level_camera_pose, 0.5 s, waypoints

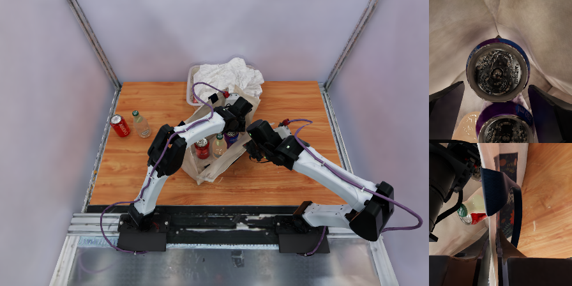R 110 765 429, -14 74 66, 57 60 -56, 5. L 50 878 595, 0 76 65, 100 2 -3, 80. Camera 970, -1 87 50, 100 2 0
R527691357486574566557560444005 L513720399500576565600502497080

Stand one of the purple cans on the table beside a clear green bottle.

R527691357486574566557560444000 L514721402503575566600500495080
